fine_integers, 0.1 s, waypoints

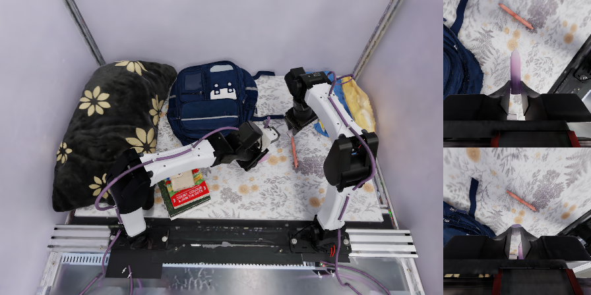R 358 -233 154, 16 -25 -96, -84 -54 0, 23. L 242 -83 128, 34 -56 -76, -84 -54 2, 23. Camera -186 4 946, 51 2 -86, 2 -100 -2
35812,-23290,15379,26102,-14286,3969,2260,24183,-8349,12840,23342,-12654,8529,2314

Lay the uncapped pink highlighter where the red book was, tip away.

37204,-24271,15772,25650,-14421,5039,0,22706,-5970,10715,24241,-13001,7366,0
